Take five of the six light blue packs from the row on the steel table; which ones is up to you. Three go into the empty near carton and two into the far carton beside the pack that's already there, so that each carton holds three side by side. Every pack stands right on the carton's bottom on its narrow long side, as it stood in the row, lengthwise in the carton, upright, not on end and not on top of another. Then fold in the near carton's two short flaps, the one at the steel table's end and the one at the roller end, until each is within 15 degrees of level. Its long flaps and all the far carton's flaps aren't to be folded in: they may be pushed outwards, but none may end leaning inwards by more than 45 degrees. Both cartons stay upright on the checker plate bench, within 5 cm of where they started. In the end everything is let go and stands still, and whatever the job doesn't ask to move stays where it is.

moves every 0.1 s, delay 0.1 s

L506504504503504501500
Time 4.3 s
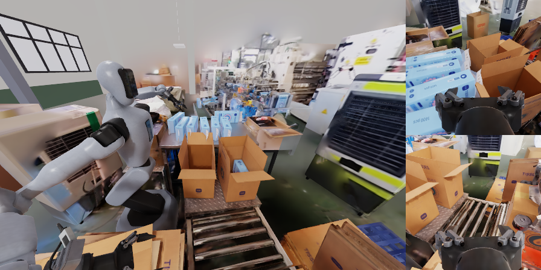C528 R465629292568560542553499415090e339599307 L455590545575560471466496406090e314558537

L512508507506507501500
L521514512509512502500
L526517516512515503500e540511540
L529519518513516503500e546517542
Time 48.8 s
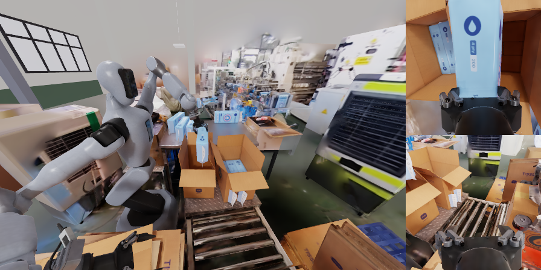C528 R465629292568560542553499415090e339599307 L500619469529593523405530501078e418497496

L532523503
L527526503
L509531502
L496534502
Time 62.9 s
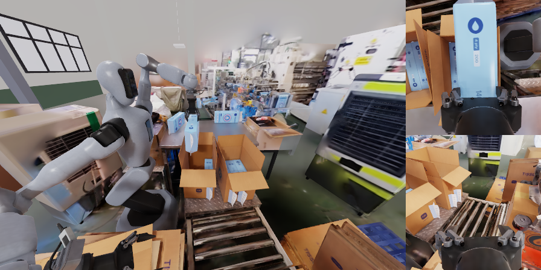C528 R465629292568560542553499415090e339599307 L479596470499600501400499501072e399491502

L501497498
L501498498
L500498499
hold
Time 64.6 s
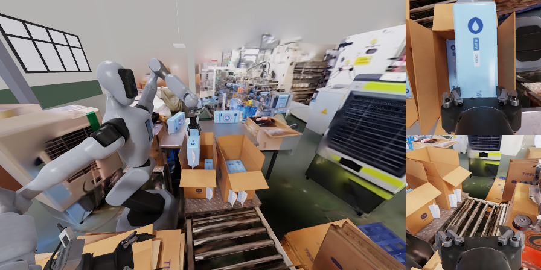C528 R465629292568560542553499415090e339599307 L481629469501600500400501502072e418499507

L492552501500499504490e536523505
L492558499500500505490
L493564499500501505490
L492567500500500506490
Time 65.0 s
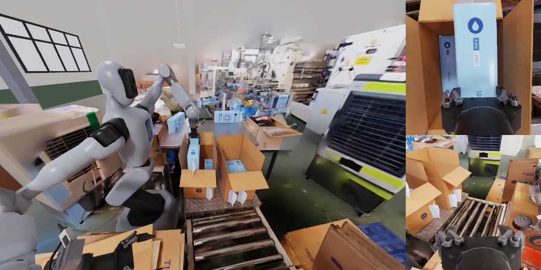C528 R465629292568560542553499415090e339599307 L480650470497600501400497501072e433509508

L492567501500500506490
L493567501500500506490e542551502
L493567501500500506490e538556503
L492565499500499506490
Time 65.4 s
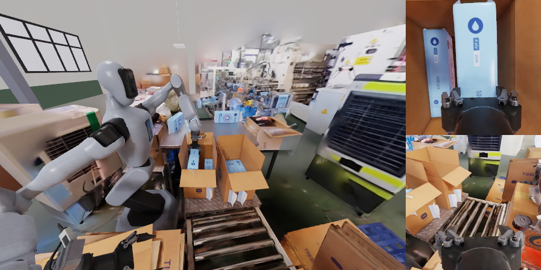C528 R465629292568560542553499415090e339599307 L478677470491600501400491501072e449527506

L492563498500500505490
L491558499499501503490
L489554501e516550505
L487549502e512546507
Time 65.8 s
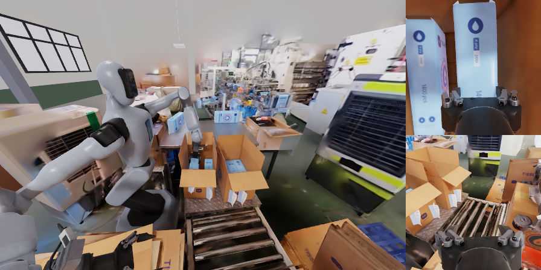C528 R465629292568560542553499415090e339599307 L477700470487599501401487501072e460546505

L487545498
L490533498
L492524498
L494512498
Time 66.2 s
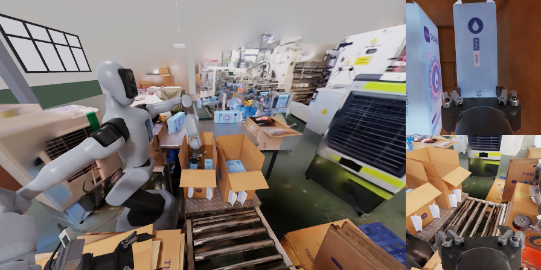C528 R465629292568560542553499415090e339599307 L474716470486599501401486501072e464560506

L495505499e500507503
L496502499e500505504
L495502499
L495502499
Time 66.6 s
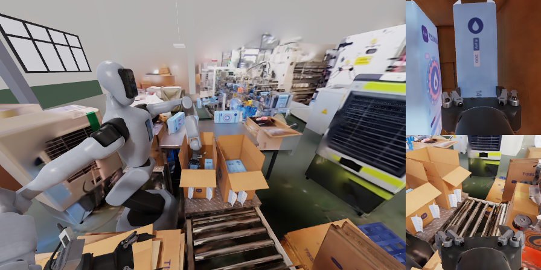C528 R465629292568560542553499415090e339599307 L474717470486599501401486501072e464563506

L495502499
L495501499
L496501499
L496501499
L496501499
L496501499
L496501499
L497501499
L497501499
L497501500
L497501500
L497501499
L497501499
L497501499
L497501500500500501514
L497501500500500501510
L497501499500500501507
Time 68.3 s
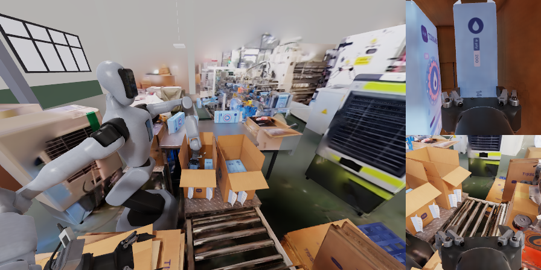C528 R465629292568560542553499415090e339599307 L473718470485599500401485501077e464563506

L505499501
L506498501
L505498501
L507486501
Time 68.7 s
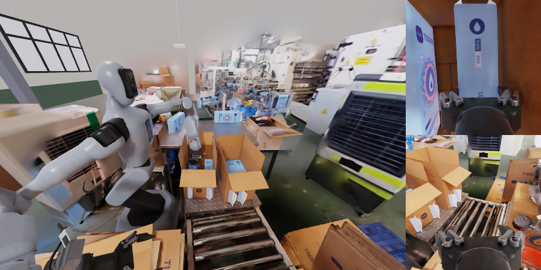C528 R465629292568560542553499415090e339599307 L472718470484599500401484501082e464562506

L507475501
L506458501500500498500
L503447501500500496500
L501437499500500494500
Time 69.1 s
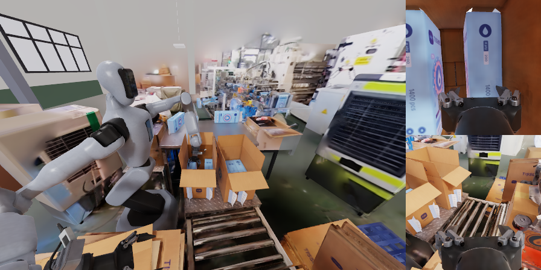C528 R465629292568560542553499415090e339599307 L475706470487599501401487501082e461553508

L499432499500500493500
L501429499500500493508
L504429501500500493508
L509430502499500493506e458443501
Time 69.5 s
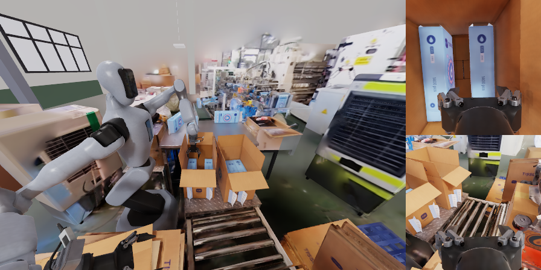C528 R465629292568560542553499415090e339599307 L477679470497600501400497501085e449531514

L513431503499500494500e456446495
L518432508501500494500
L520433507501500494500
L520434506500500494500
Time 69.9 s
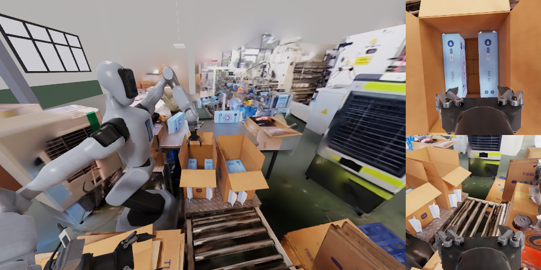C528 R465629292568560542553499415090e339599307 L482651471505600501400505501088e432511514

L521434506500499494500e458471494
L518446505500499495500e467477491
L515458505500500496500
L506480503
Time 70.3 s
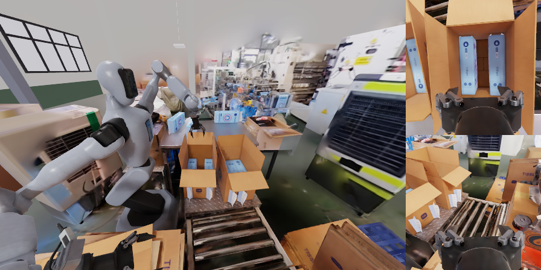C528 R465629292568560542553499415090e339599307 L489627473512599500401512501088e417501513

L503494502
L499501501
L498501501
L498501501
L498501501
L499501501
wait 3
L497501514
L494501528501500501500
